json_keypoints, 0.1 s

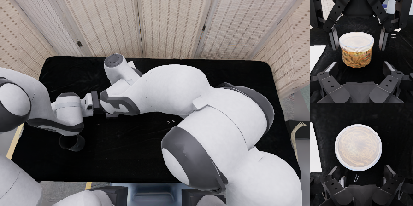R 502 154 66, 0 0 -100, -95 -31 0, 85. L 488 186 39, 28 -89 -35, -95 -31 2, 85. Camera 133 -9 861, 41 2 -91, 4 -100 -1
{"right": {"points": [502.2, 154.0, 186.4, 551.5, 170.4, 66.2, 452.1, 137.5, 66.5]}, "left": {"points": [453.7, 293.2, 81.5, 437.9, 169.8, 40.6, 537.6, 202.4, 38.2]}}

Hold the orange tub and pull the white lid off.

{"right": {"points": [508.4, 155.8, 176.4, 558.3, 172.7, 56.5, 458.8, 139.2, 56.4]}, "left": {"points": [465.8, 283.9, 65.6, 451.0, 160.4, 24.6, 550.7, 193.2, 24.2]}}
